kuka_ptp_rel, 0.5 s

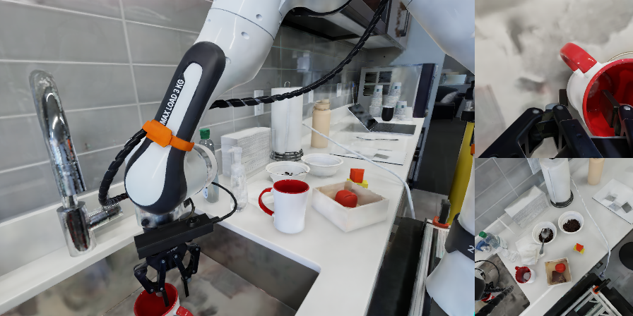R joints 14 41 13 -117 1 147 40, 458 280 -74, -23 7 -97, 29 96 1, 35. Camera 97 456 353, 65 -70 -31, -74 -67 -4

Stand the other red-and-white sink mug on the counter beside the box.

PTP_REL {A1 0.04, A2 -0.14, A3 -0.02, A4 -0.20, A5 -0.08, A6 0.10, A7 0.10}
GRIP(31.7)
